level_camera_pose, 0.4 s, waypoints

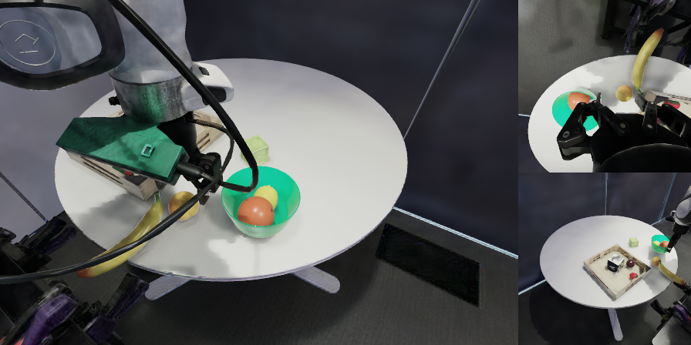R -124 335 285, -3 100 0, -94 -3 35, 78. Camera 463, 1 71 71, 100 -1 0
R469584321497600500406497535078

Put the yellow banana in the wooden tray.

R448585318500600500413500550078
